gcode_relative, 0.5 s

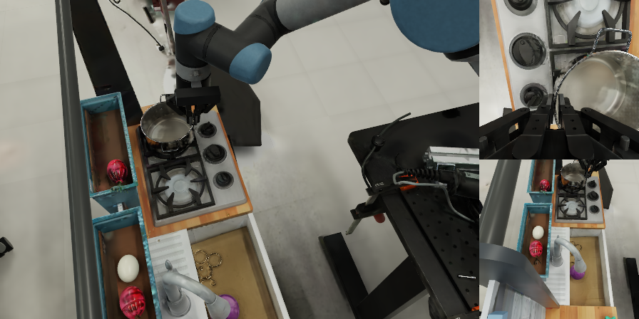R 629 -448 203, 11 0 -99, 99 -4 11, 6. Camera 671 174 952, -14 -53 -84, -97 25 0

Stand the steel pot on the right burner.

G91 G1 X0.0 Y-1.2 Z-2.0 A0.0 B0.0 C0.0 S26.0
